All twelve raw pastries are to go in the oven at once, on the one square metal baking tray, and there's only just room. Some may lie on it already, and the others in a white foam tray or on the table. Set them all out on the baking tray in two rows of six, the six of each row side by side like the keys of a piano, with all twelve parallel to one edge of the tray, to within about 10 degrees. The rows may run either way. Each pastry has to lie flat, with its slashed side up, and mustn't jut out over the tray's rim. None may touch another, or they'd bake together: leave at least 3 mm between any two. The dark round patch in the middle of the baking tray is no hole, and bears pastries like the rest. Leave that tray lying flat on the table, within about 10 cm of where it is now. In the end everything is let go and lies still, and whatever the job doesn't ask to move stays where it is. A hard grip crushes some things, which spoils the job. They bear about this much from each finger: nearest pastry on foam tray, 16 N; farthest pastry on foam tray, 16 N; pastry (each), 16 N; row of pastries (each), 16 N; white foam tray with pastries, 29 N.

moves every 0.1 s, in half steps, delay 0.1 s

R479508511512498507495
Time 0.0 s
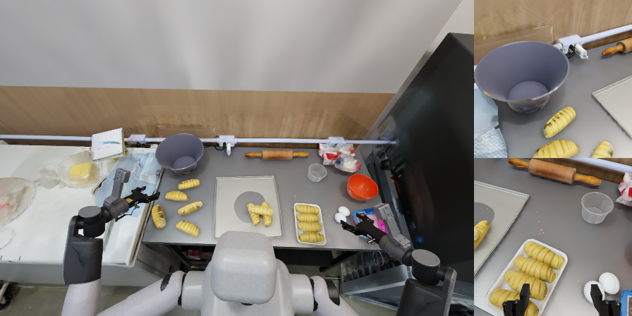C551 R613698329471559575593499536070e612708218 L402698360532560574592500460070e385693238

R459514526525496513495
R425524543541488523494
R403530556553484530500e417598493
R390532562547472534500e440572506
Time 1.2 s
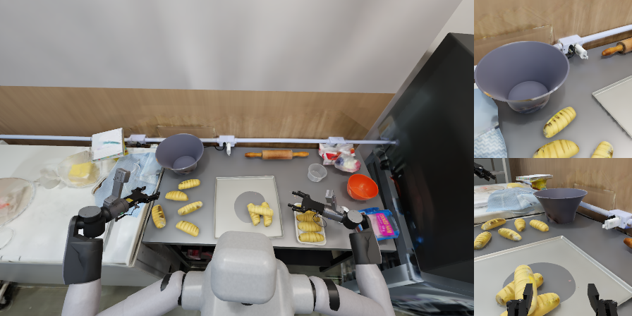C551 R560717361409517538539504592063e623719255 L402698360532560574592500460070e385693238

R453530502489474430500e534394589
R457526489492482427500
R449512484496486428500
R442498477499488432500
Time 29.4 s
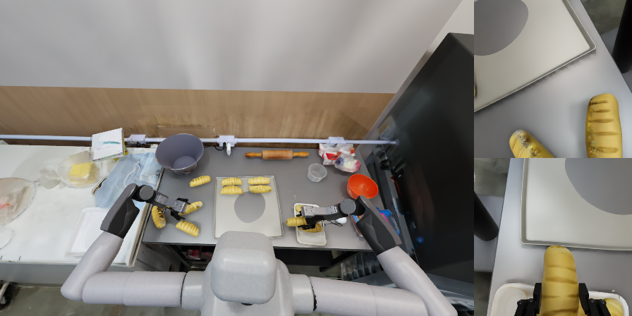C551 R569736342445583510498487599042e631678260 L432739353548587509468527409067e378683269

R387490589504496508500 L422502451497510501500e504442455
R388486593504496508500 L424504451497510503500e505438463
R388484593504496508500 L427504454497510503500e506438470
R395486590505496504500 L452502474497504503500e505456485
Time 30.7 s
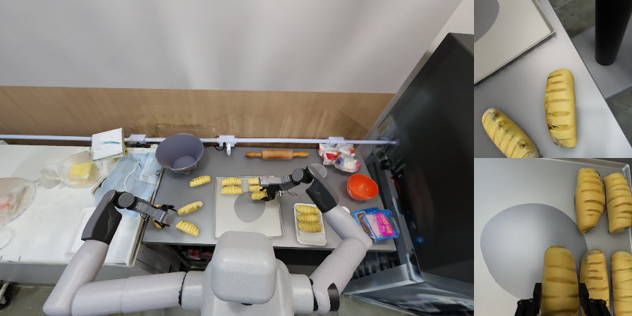C551 R530736376443582509495486599042e614703308 L417739344549587506462527412067e379674260

R499494504
R499496502
hold
hold
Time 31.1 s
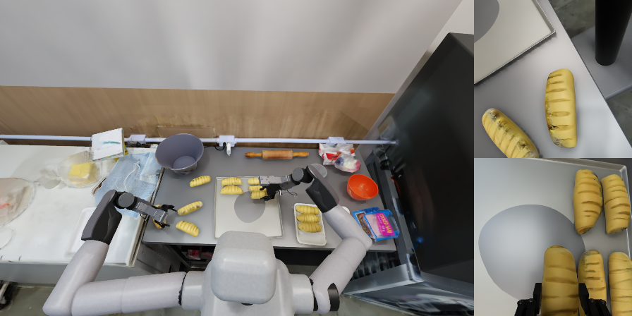C551 R530735376442581509496486599042e614704308 L417739344549587506462527412067e379673260

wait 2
R500522500 L520504492
R502546501 L540506485
R501558496 L562514469
R504556495e510496491 L578518462
R504538499e508484496 L573524463e509464493
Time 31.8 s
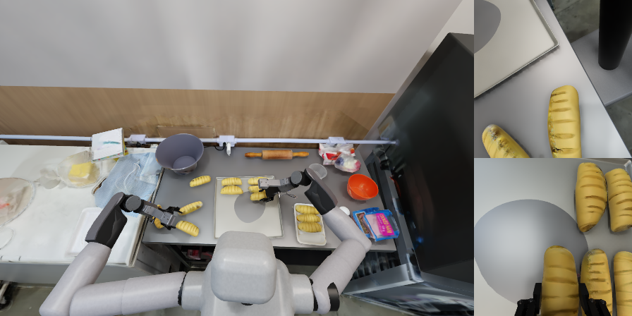C551 R529743377442581510495485599042e614705307 L427740341549587507463528411067e380671258

R510524508 L560530469e506468500
R505510508498502499514 L530542477
R501506503498502499506 L510546489
R501504498e506480502 L502536494
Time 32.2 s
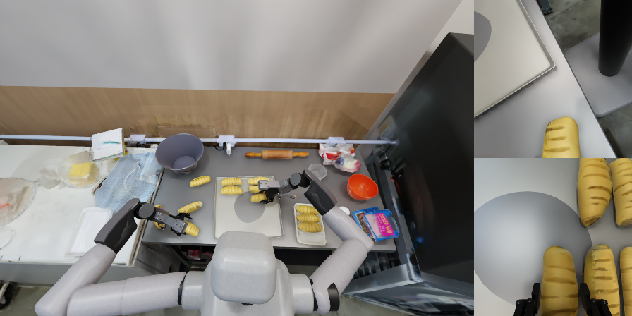C551 R530747378442581509496486599048e615704307 L437746337548587507462528412067e381667257

R501504498e506476500 L503524497
R506486500 L500512500500500500495
R504468499 L501506498500500500495
R519464488 L499504497500500500490
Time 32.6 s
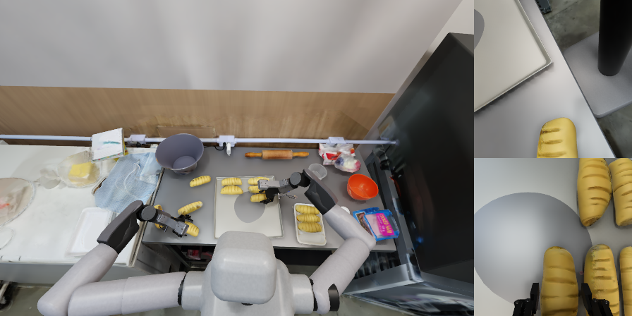C551 R530745377442581509496486599048e616701307 L437750336549587507463528412065e381668259

R538470478503500497500 L499504497498502499490
R561480467504504495508e542464447 L499502497498502499490
R573484458504504495508e548462432 L500500500500500500490
R582492455505504493506 L500500500500500500493
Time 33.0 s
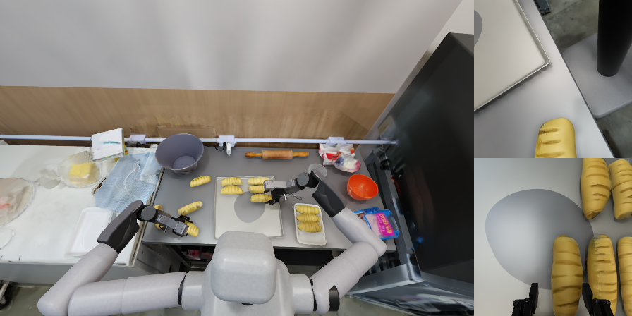C551 R538739372444582511496484599053e621696300 L437751336549587506462527412052e381668259

R581496453504504495500
R582500451504506495500 L500500500500500500495
R582504449502506494500 L500500500500500500495
R580504448502506494500 L500482500500500500505
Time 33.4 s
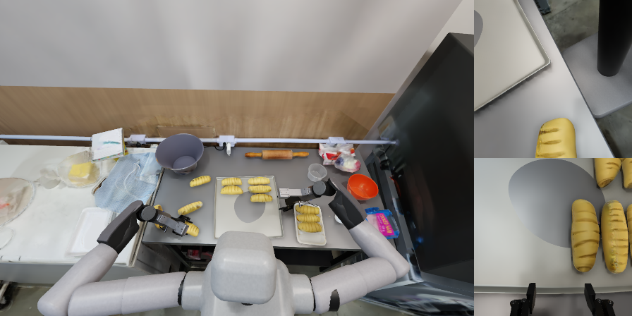C551 R554737363448584516498480598056e629691284 L437751336549587506462527412049e381668259

R580502450502506494500 L500464500
R580502450501506496500 L529450525502492501500
R580504450501506496500 L560446547502486501500
R582506449501506496500 L593458561503484499500e486568561
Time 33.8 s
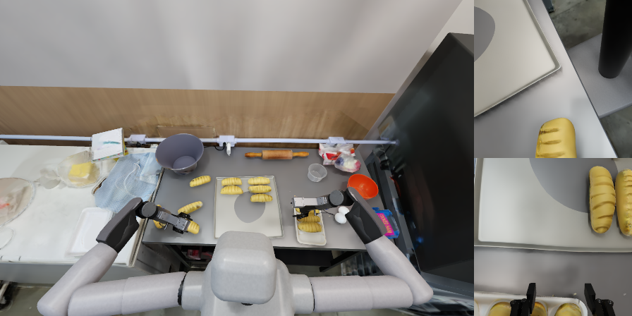C551 R571736354452585520499477597056e632685267 L440744339547588507467526409049e380671260

R580506448501506496500 L606474570503480499500e491618588
R579504448501508496500 L614486567501480496500
R576504449501508496500 L623478570505482493500
R568506454503506499500e479448435 L619480571504482495500e557624631
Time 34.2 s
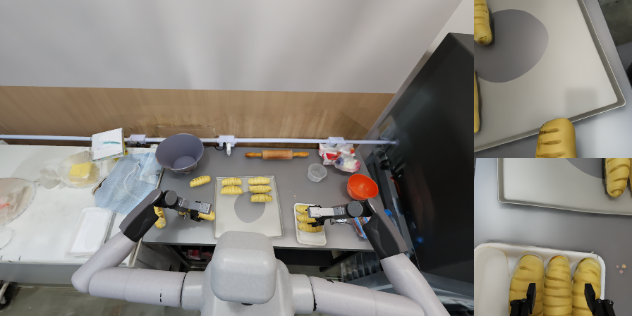C551 R587736344456587524500474597056e631678251 L459740353544588515482525405049e381692278

R562506459503506499500e477446445 L617484570504480495500e570588630
R556510463499508497500 L618486568502480494500
R542506473498506499500 L612490568501482498500
R520504486 L587492553501486498500
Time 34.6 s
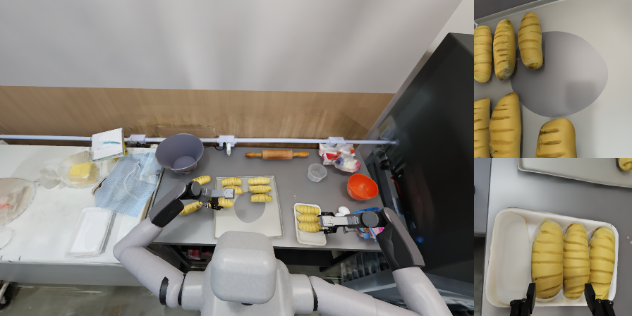C551 R598737337459587526501472596056e627671241 L480739368542588524499527404049e393708302

R506504494 L562494535501490498500e539484557
R499504496 L529496519e514480526
R499504497 L505496508
R499504497 L501498504
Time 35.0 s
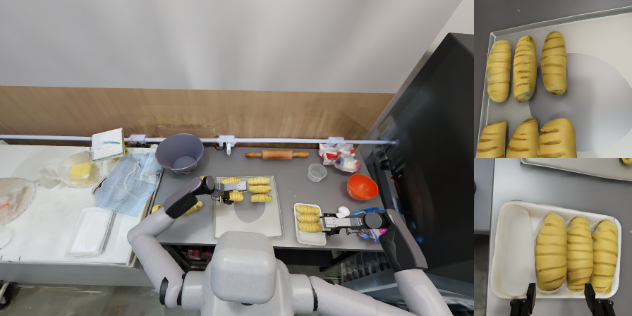C551 R600737336460588526502472596056e627670239 L491738374541587526505527404049e401708313

R499504497e497490497
hold
hold
hold
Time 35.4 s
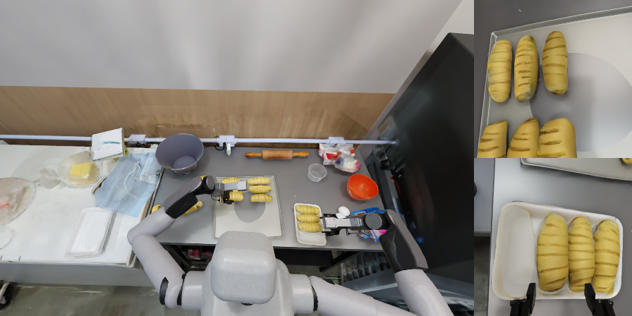C551 R600737336459587526503473596056e627669239 L491738374541587526505527404049e401708313

hold
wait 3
R481502500 L500522500
R464506500 L500546500
R452516498499500502500 L499554496
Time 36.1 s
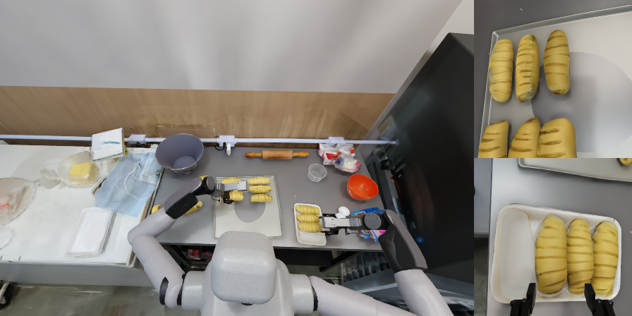C551 R598737336459587527504472596056e627669239 L491740375541587527505528404049e401709313

R454524498 L499550496e490500488
R459530496 L500536500e489488494
R463532497 L494522506
R476532496 L495508507502500501514
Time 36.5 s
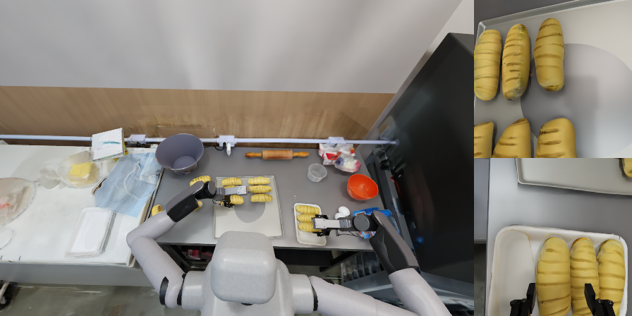C551 R590742337459587528505472596056e627669240 L491749375541587527505527404049e400710311

R489528496 L497504503502500501506
R495516496
R495508496 Le496490501
R496504499 Le496490501
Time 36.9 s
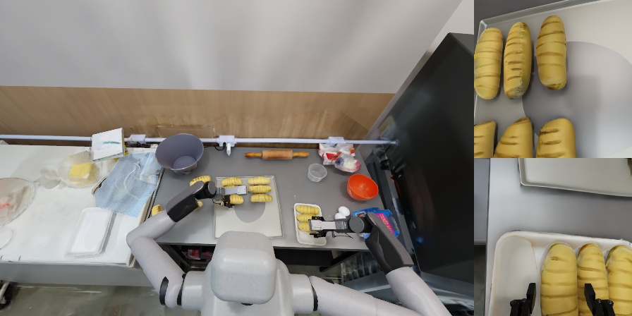C551 R589746336459587527504472596056e627670241 L491749375541587527505528404055e400710311

R497502497
hold
hold
hold
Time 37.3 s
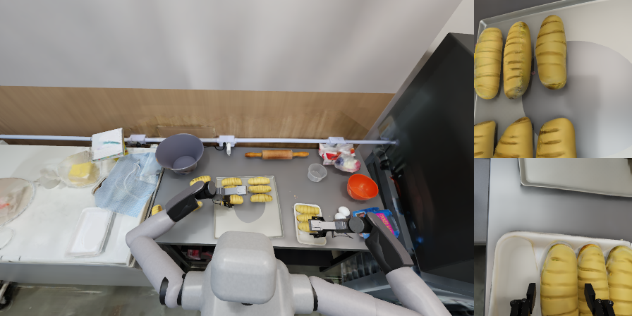C551 R588746336458587527504472596056e627669241 L491749375541587527505528404055e399709311

hold
hold
R500504500
R500506500
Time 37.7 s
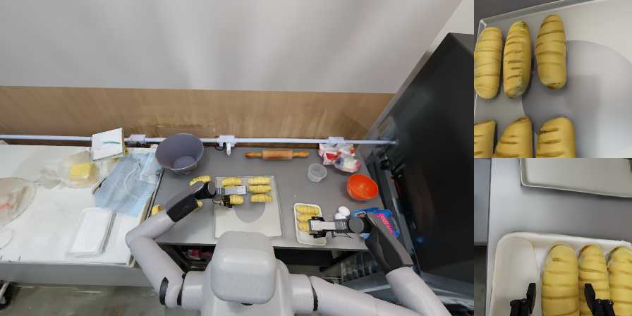C551 R588746336458587527504472596056e627669241 L491749375541587527505528404055e399709311

R499506502
hold
R499504502
R500506500
